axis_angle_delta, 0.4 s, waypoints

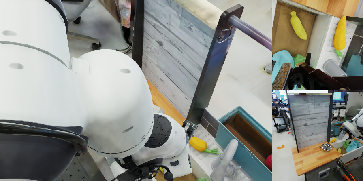R 586 -118 121, 45 10 -89, 83 32 46, 84. Camera 260 -361 884, 33 52 -78, 84 -54 0

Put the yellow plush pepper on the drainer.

position: -2.9 0.2 1.8; rotation: -0.10 -0.73 -0.68 0.8; gripper: 8.4
